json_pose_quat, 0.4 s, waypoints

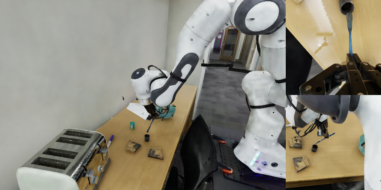R 508 -35 156, -6 -48 -88, 95 -31 10, 7. Camera 240 706 607, 39 -85 -37, -90 -43 2
{"arm": {"position": [0.508, -0.035, 0.156], "rotation": [0.183, 0.791, 0.558, -0.169], "gripper": 0.007}}

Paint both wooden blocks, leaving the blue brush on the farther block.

{"arm": {"position": [0.511, -0.037, 0.146], "rotation": [0.188, 0.794, 0.547, -0.186], "gripper": 0.000}}
